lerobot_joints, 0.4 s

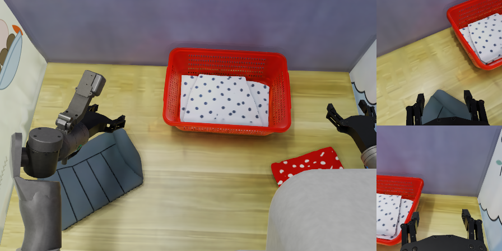R joints -22 9 4 -120 9 24 7, 462 -231 218, 95 14 -27, 14 -99 -2, 72. L joints 9 36 -18 -112 -11 56 -41, 455 344 193, 69 -27 -67, -39 -92 -3, 67. Camera 28 147 980, 45 0 -89, 0 -100 0
{"right_j1.pos": -22.5, "right_j2.pos": 9.1, "right_j3.pos": 3.7, "right_j4.pos": -120.2, "right_j5.pos": 9.3, "right_j6.pos": 24.3, "right_j7.pos": 7.2, "right_grip.pos": 100, "left_j1.pos": 8.7, "left_j2.pos": 36.3, "left_j3.pos": -17.8, "left_j4.pos": -111.6, "left_j5.pos": -10.6, "left_j6.pos": 55.6, "left_j7.pos": -40.9, "left_grip.pos": 93}

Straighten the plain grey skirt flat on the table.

{"right_j1.pos": -22.5, "right_j2.pos": 9.1, "right_j3.pos": 3.7, "right_j4.pos": -120.2, "right_j5.pos": 9.3, "right_j6.pos": 24.3, "right_j7.pos": 7.2, "right_grip.pos": 100, "left_j1.pos": 5.7, "left_j2.pos": 54.1, "left_j3.pos": -11.5, "left_j4.pos": -99.7, "left_j5.pos": -10.6, "left_j6.pos": 47.8, "left_j7.pos": -54.4, "left_grip.pos": 58}
